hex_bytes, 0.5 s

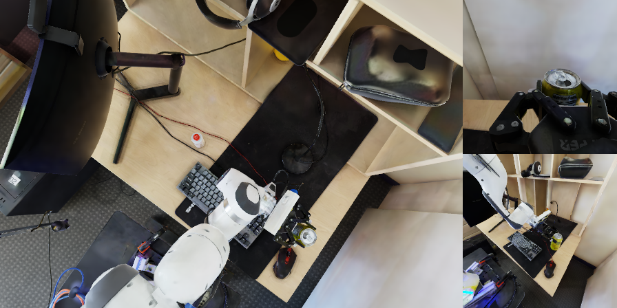R 247 1030 -119, 79 28 -55, -57 -1 -82, 65. Camera 1226, 0 99 15, 100 0 0

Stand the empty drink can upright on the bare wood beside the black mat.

4C8790A8D7FE7FA7F845B
